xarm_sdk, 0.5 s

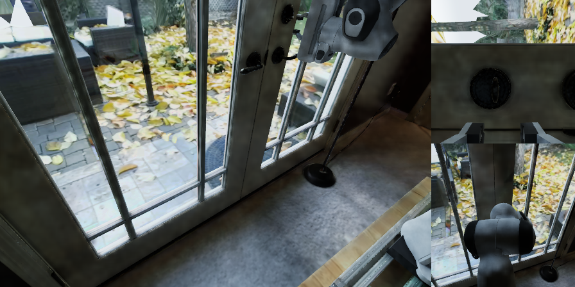R 623 -191 292, 100 9 2, 2 0 -100, 31. Camera 69 495 442, 65 -44 -62, -54 -84 3
arm.set_servo_cartesian([623.3, -190.7, 292.4, -89.1, 0.1, -84.8])
arm.set_gripper_position(337)

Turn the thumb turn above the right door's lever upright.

arm.set_servo_cartesian([646.0, -214.3, 301.8, -89.5, 0.4, -86.3])
arm.set_gripper_position(354)
